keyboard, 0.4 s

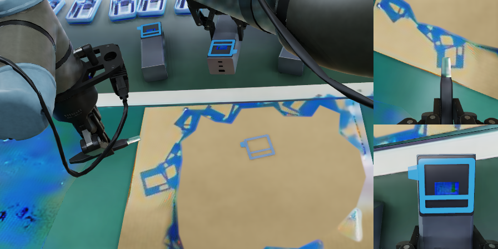R 5 591 727, 5 100 -2, -97 6 22, 56. L -219 547 419, 9 100 3, 29 0 -96, 17. Camera 673, -11 77 63, 99 14 0

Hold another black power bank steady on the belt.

R> a7 s87 k6 e36 l8 x40 L> f1 x17
